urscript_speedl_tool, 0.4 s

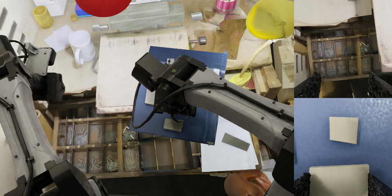R 28 658 367, 7 93 35, 99 -2 -16, 60. L -300 584 391, 5 88 48, 100 -1 -7, 50. Camera 816, -7 86 51, 100 8 0

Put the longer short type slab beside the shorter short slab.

speedl(in_tool([-0.008, -0.002, 0.024, -0.06, 0.01, 0.08]), a=5) # right
rq_move(203) # right
speedl(in_tool([0.000, 0.000, 0.000, 0.00, 0.00, 0.00]), a=5) # left
rq_move(118) # left
